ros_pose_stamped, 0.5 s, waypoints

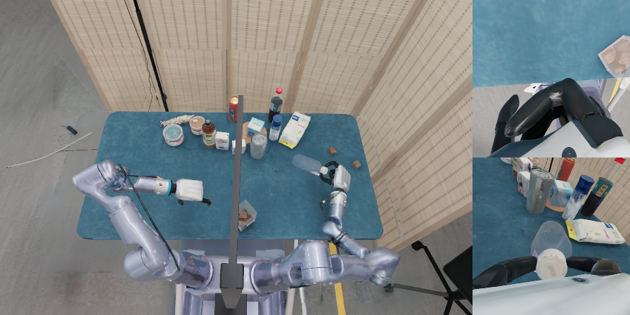R 459 -382 166, 61 66 -44, 79 -54 29, 31, tips -10 97 113, -24 125 139, -27 79 86, -39 82 70, -56 79 65. L 272 163 187, -24 -4 -97, -1 -100 5, 95, tips 14 76 133, 26 159 138, 30 80 88, 41 82 68, 57 79 64. Camera -136 0 1289, 50 0 -87, 4 -100 2
right_pose: {position: {x: 0.4591, y: -0.3816, z: 0.1657}, orientation: {x: -0.713, y: -0.462, z: -0.512, w: 0.130}}
right_gripper: {position: 0.0313}
right_thumb: {thumb_x: -0.0104, thumb_y: 0.0970, thumb_z: 0.1126}
right_index: {index_x: -0.0244, index_y: 0.1246, index_z: 0.1386}
right_middle: {middle_x: -0.0269, middle_y: 0.0789, middle_z: 0.0865}
right_ring: {ring_x: -0.0393, ring_y: 0.0823, ring_z: 0.0704}
right_little: {little_x: -0.0559, little_y: 0.0786, little_z: 0.0646}
left_pose: {position: {x: 0.2719, y: 0.1631, z: 0.1872}, orientation: {x: 0.992, y: -0.005, z: -0.123, w: 0.023}}
left_gripper: {position: 0.0951}
left_thumb: {thumb_x: 0.0136, thumb_y: 0.0756, thumb_z: 0.1330}
left_index: {index_x: 0.0261, index_y: 0.1586, index_z: 0.1377}
left_middle: {middle_x: 0.0303, middle_y: 0.0798, middle_z: 0.0878}
left_ring: {ring_x: 0.0407, ring_y: 0.0824, ring_z: 0.0681}
left_little: {little_x: 0.0575, little_y: 0.0788, little_z: 0.0642}

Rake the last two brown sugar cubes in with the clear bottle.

right_pose: {position: {x: 0.4580, y: -0.4437, z: 0.1540}, orientation: {x: -0.743, y: -0.345, z: -0.559, w: 0.130}}
right_gripper: {position: 0.0000}
right_thumb: {thumb_x: -0.0104, thumb_y: 0.0970, thumb_z: 0.1128}
right_index: {index_x: -0.0244, index_y: 0.1245, index_z: 0.1385}
left_gripper: {position: 0.1010}
left_thumb: {thumb_x: 0.0135, thumb_y: 0.0763, thumb_z: 0.1327}
left_index: {index_x: 0.0262, index_y: 0.1579, index_z: 0.1379}
